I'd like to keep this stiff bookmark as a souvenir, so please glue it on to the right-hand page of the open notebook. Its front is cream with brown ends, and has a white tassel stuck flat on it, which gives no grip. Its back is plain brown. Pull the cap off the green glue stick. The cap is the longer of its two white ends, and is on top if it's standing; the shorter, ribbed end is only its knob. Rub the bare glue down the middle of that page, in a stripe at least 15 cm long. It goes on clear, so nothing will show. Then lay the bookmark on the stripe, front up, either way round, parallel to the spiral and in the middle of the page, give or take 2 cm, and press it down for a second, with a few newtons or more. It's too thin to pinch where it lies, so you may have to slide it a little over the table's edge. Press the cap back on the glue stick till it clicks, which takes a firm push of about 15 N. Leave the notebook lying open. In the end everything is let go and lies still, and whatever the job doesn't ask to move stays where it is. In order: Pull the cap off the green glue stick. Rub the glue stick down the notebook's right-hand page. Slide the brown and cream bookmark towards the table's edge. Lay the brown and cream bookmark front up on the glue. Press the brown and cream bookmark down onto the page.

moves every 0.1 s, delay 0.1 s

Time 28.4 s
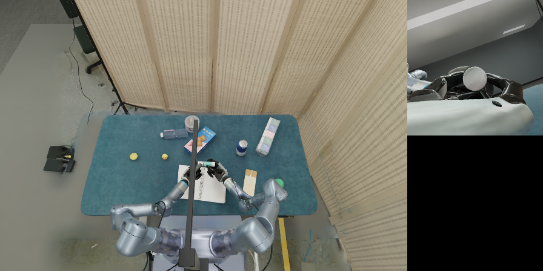C560 R505802372417446516496534594024e580751314 L495800372566453558488570570023e405768298

R506501500 L496500499
R505502501 L496501501
R505502502 L497501501
R506502502 L497501502
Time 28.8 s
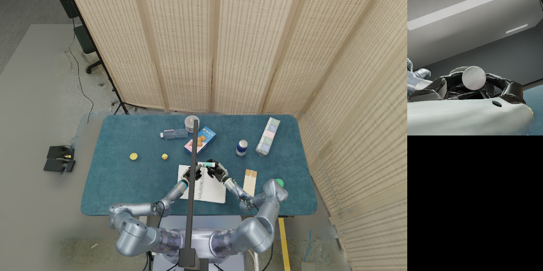C560 R505802371417445514494533594024e580751314 L495800371567453557489570571023e404767299

R506502502 L497501502
R505502502 L497501502
R505502502 L497501502
R505502502 L497501502
R505502502 L497501502
R503502502499501500540 L499501502
R501501502499501500540 L501502502
R516504503500501500540 L501501502
R531505503500501500540 L503500499
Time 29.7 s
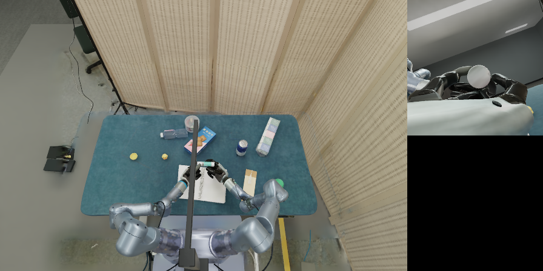C560 R505802371418445514493534594054e581751314 L494801372567453558487570571023e404767299

R532506503500502499532 L502500499
R530506501503499496515 L502500499
R535507500506496494500 L502500499
R531506501505497494500 L502500499e502497506
